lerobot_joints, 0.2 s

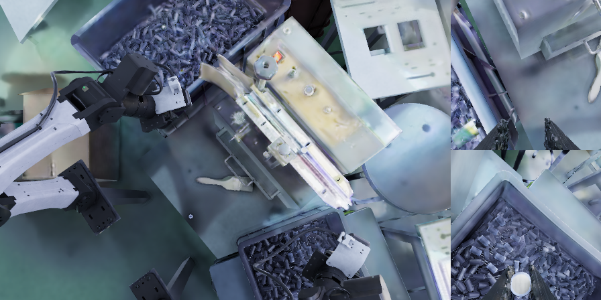R joints -17 103 92 -50 -6 -41, 435 -300 249, 49 -4 -87, 36 -90 24, 13. L joints 10 81 64 -47 14 27, 335 203 223, 45 -18 -87, -36 -93 1, 28. Camera 316 -47 953, 9 13 -99, 81 -59 0
{"right_j1.pos": -16.7, "right_j2.pos": 102.9, "right_j3.pos": 91.7, "right_j4.pos": -49.7, "right_j5.pos": -6.4, "right_j6.pos": -40.6, "right_grip.pos": 14, "left_j1.pos": 9.8, "left_j2.pos": 81.2, "left_j3.pos": 63.5, "left_j4.pos": -46.7, "left_j5.pos": 14.5, "left_j6.pos": 27.0, "left_grip.pos": 30}

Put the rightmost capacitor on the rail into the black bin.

{"right_j1.pos": -22.5, "right_j2.pos": 106.6, "right_j3.pos": 85.7, "right_j4.pos": -50.0, "right_j5.pos": -7.8, "right_j6.pos": -49.1, "right_grip.pos": 12, "left_j1.pos": 9.8, "left_j2.pos": 81.2, "left_j3.pos": 63.6, "left_j4.pos": -46.7, "left_j5.pos": 14.5, "left_j6.pos": 27.0, "left_grip.pos": 31}
